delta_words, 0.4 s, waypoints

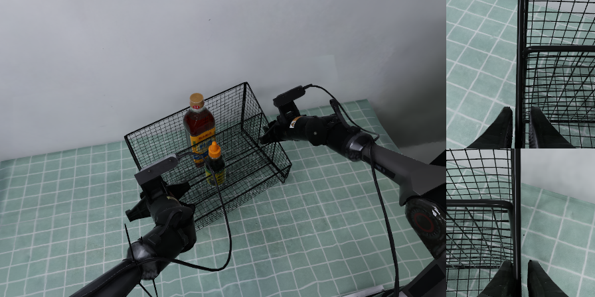R 128 630 498, -37 73 57, 85 1 53, 9. L -168 623 308, -42 65 64, 84 1 54, 10. Camera 790, 0 83 56, 100 0 0

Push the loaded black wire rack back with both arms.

R up 1 away 2 tipaway 1 cw 1 open 16 L right 2 down 1 away 2 tipaway 0 open 16
